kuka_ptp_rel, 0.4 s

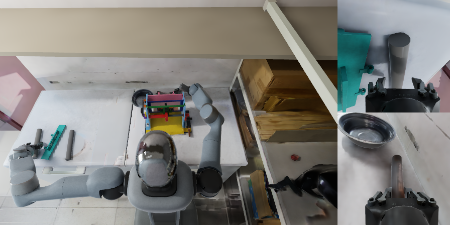R joints -152 -79 75 28 84 11 -43, 787 -42 23, 40 63 -67, 92 -25 31, 30. L joints 2 8 66 -54 97 -4 -19, 346 917 25, 63 40 -67, -24 92 32, 65. Camera -174 -43 1177, 56 1 -83, 1 -100 -1

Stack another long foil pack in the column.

R: PTP_REL {A1 0.56, A2 0.22, A3 0.00, A4 0.67, A5 0.00, A6 -0.24, A7 0.06}
R: GRIP(24.1)
L: GRIP(65.3)
